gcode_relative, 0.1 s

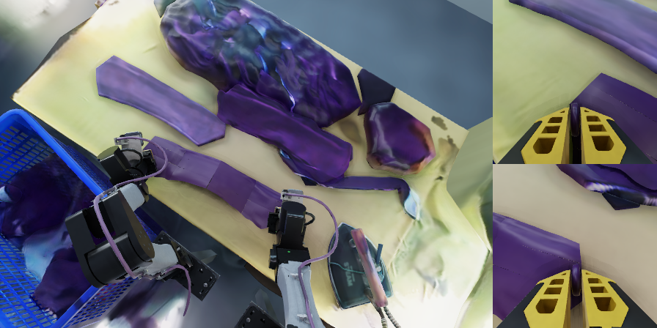R 295 10 13, 50 27 -83, 47 -88 0, 8. L 182 462 13, 51 49 -71, 70 -71 1, 8. Camera 150 46 888, 21 15 -96, 59 -81 0

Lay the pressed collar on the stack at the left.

T1 G91 G1 X0.6 Y0.9 Z3.0 A0.3 B0.0 C0.0 S0.0
T2 G91 G1 X-0.3 Y-0.9 Z5.0 A2.1 B0.7 C-0.1 S0.0
